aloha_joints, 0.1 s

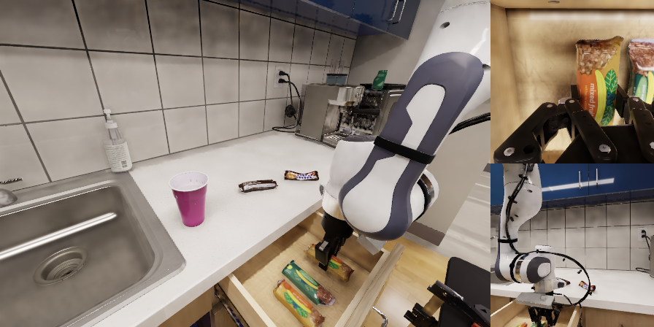R joints -8 27 1 -147 3 174 -10, 417 -53 83, -1 1 -100, 3 100 1, 42. Camera 302 370 541, 66 -62 -42, -68 -74 2
[-0.134, 0.479, 0.011, -2.570, 0.046, 3.035, -0.177, 0.48]

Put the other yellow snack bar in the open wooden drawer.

[-0.115, 0.555, -0.001, -2.518, 0.050, 3.068, -0.159, 0.02]
